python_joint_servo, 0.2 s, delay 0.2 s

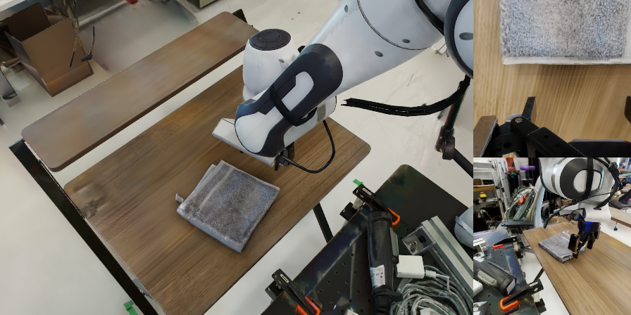R joints -3 39 0 -117 -1 155 73, 576 -27 43, -2 1 -100, 97 26 -2, 89. Camera 228 366 810, 42 -38 -82, -67 -74 0
arm.servo_j([-0.055, 0.677, 0.004, -2.047, -0.011, 2.711, 1.266])
arm.gripper.move(0.089)

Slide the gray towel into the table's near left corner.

arm.servo_j([-0.052, 0.719, 0.001, -2.037, -0.013, 2.764, 1.269])
